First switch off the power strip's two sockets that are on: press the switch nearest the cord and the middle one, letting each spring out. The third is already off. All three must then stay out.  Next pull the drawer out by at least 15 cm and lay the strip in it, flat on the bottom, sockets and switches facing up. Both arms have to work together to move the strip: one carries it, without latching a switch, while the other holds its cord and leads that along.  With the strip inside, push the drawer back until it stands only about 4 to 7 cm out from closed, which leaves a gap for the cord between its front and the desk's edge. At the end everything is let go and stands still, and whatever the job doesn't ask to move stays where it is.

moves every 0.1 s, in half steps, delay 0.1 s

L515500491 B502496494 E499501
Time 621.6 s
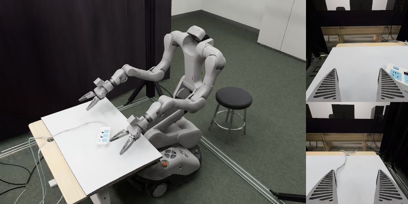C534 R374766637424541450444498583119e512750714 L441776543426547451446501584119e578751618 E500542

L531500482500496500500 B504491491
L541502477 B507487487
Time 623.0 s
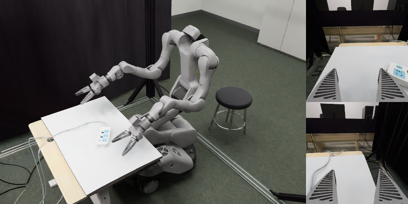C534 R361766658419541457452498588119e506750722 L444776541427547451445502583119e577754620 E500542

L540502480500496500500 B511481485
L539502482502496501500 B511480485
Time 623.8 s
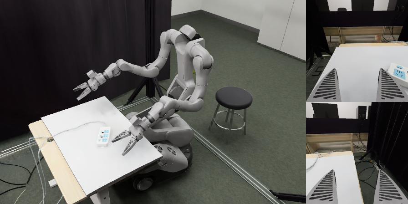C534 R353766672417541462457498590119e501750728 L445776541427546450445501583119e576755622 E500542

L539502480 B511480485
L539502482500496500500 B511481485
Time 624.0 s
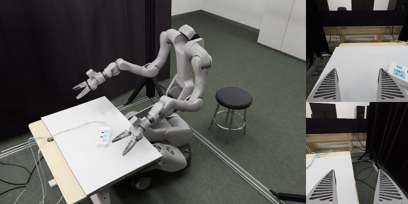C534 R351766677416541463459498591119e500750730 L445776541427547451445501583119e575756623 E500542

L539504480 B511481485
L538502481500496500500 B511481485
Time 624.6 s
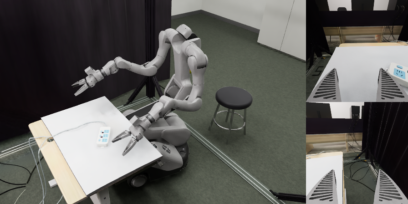C534 R346766688415541467463498593119e497750735 L445776541427547450445502583119e574756625 E500542

L539500481 B511481485
L537500482500496500500 B511481485
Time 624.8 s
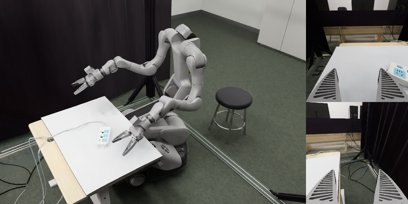C534 R344766692414541468464498593119e496750736 L445776541427547451445501583119e574756626 E500542

L539502480 B511481485
L539502480500496500500 B511481485
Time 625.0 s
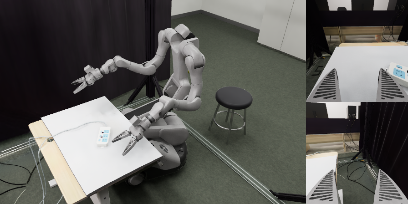C534 R342766696414541470466498594119e495750738 L445776541427547450444501583119e573756626 E500542

L538500481 B511480485
L535498482500496500500 B511480485
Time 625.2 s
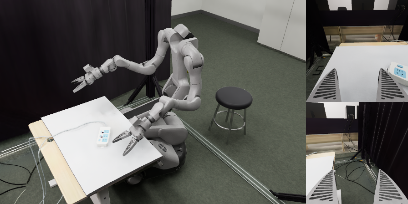C534 R341766699414541471467498594119e494750739 L445777541427547450444501583119e573755627 E500542

L538500481 B511480485
L538502481500496500500 B511481485
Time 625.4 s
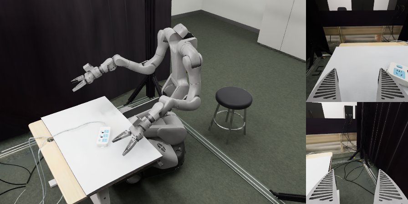C534 R339766704413541472469498595119e493750741 L445776541427547450444502583119e573755628 E500542

L539502481 B511481485
L537498482502496501500 B511481486
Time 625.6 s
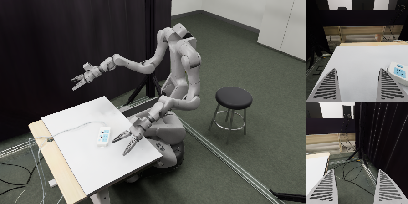C534 R338766708413541473470498595119e492750743 L445776541427547450445502583119e572755629 E500542

L537500480 B511481486
L536502483500496500500 B511481485
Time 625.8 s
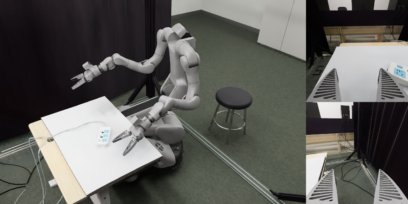C534 R337766711412541475471498596119e491750744 L445776541427547450444501583119e572755630 E500542

L538502482 B511481485
L538500481500496500500 B512481485
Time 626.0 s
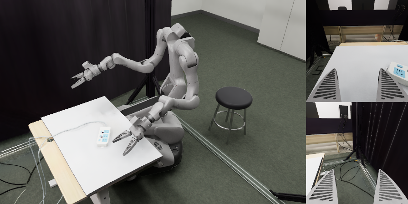C534 R335766715412541476473498596119e490750746 L446776541427547450444502583119e571754631 E500542

L539500479 B512481485
L537500483500496500500 B512480485
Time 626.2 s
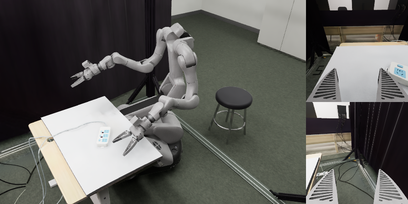C534 R334766718412541477474498596119e490750747 L446776541427547450444502583119e571754631 E500542

L538500481 B511480485
L538500480500496502500 B511480485
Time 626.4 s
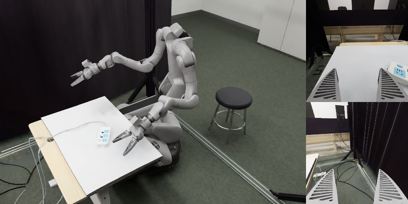C534 R333766723411541479476498597119e489750749 L446776541427547450444502583119e570754633 E500542

L538500480 B511481485
L537500484502496500500 B511481485
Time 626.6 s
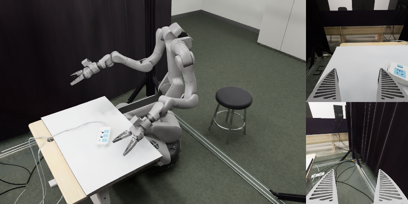C534 R332766727411541480477498597119e488750751 L446776541427547450444502583119e570753634 E500542

L537500481 B511481485
L536502483500496500500 B511481485
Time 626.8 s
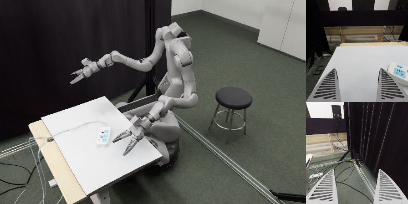C534 R331766731411541481478498598119e487750753 L446776541427547450444501583119e569753635 E500542

L539502479 B512481485
L538500481500496500500 B512481485
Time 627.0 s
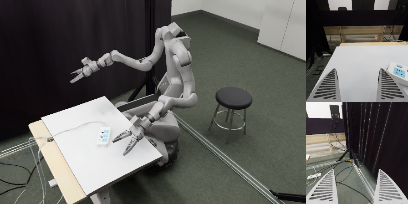C534 R330766736410541483480498598119e486750755 L446776541427547450444502583119e568753636 E500542

L538502481 B512481485
L538502482502496500500 B512481485
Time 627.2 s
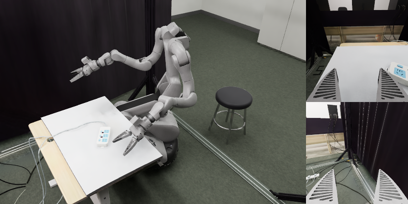C534 R328766740410541484481498598119e486750756 L446776541427547450444502583119e568752637 E500542

L538502480 B511481485
L537504482500496500500 B511481485
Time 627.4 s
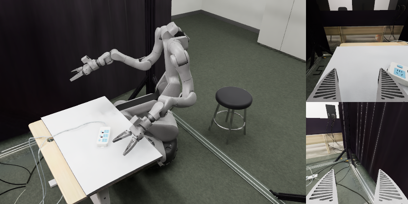C534 R328766743410541485482498598119e485750758 L446776541427547450444502583119e567752637 E500542

L540504480 B511481485
L539504482500496500500 B511481485
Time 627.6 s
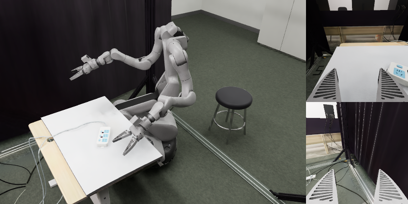C534 R327766748410541487484498599119e484750760 L446776541427547450444502583119e567751639 E500542

L539504481 B511481485
L537502481502496500500 B511481485
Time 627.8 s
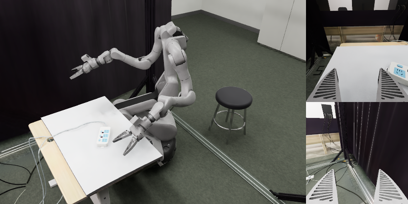C534 R326766752410541488486498599119e484750762 L446776542427547450444502583119e566750640 E500542

L539504479 B512481485
L538506482502496500500 B512481485
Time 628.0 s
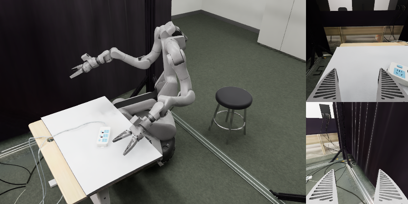C534 R325766756409541489487498599119e483750763 L446776541427547450444502583119e565750641 E500542

L540504480 B512481485
L538502482500496500500 B511481485
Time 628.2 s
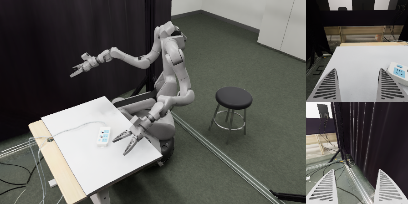C534 R324766760409541491489498599119e483750765 L446776542427547450444501583119e564749642 E500542

L538504480 B511481485
L538504479500496500500 B511481485
